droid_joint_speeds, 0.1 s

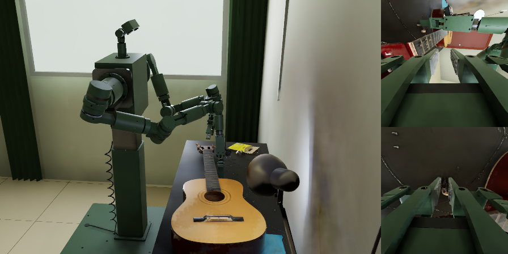R joints 158 -117 28 32 38 -97 -132, 500 -126 34, 7 -17 -98, 7 -98 17, 15. L joints -111 -103 90 -90 -65 101 -20, 422 62 180, -11 -96 -25, 0 -25 97, 27. Camera 522 -1773 891, -10 93 -34, 99 11 0

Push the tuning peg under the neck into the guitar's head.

[0.01, -0.01, 0.00, -0.02, -0.01, 0.00, 0.01, 1.00, 0.00, 0.00, 0.00, 0.00, 0.00, 0.00, 0.00, 0.67]
